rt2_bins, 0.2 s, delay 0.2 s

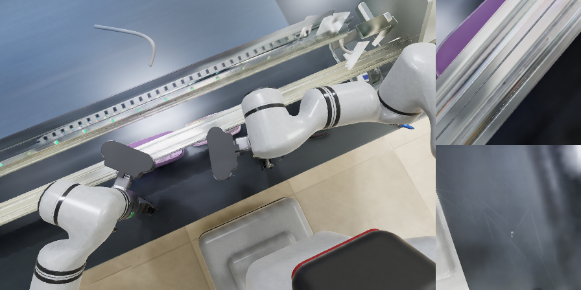R 268 -61 34, -4 -14 -99, 96 -28 0, 20. L 274 256 24, 0 0 -100, -76 -65 0, 13. Camera 207 90 716, 18 -8 -98, -40 -91 0

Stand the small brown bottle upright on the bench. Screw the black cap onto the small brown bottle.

0 127 140 128 155 120 132 225 127 128 133 128 128 129 216
